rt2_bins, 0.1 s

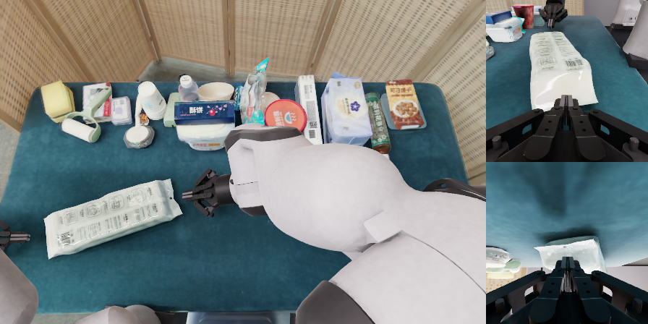R 351 170 71, -9 84 -54, -99 -11 0, 2. L 192 579 63, 19 -91 -38, -98 -21 0, 1. Camera 166 16 849, 36 3 -93, 12 -99 1

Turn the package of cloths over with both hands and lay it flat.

0 128 129 128 128 128 128 254 128 128 128 128 128 128 255
